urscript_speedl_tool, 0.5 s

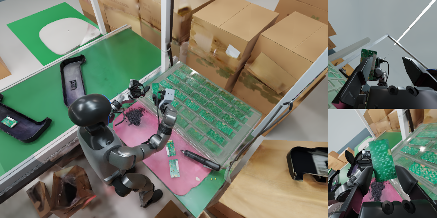R -35 798 624, -40 25 88, 83 51 23, 49. L -113 770 669, 62 -78 -7, -76 -58 -30, 67. Camera 1000, 0 83 56, 100 0 0

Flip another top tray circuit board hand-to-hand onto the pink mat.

speedl(in_tool([0.021, -0.045, 0.003, 0.05, 0.42, 0.34]), a=5) # right
rq_move(136) # right
speedl(in_tool([-0.017, -0.023, 0.023, 0.00, 0.00, 0.00]), a=5) # left
rq_move(42) # left
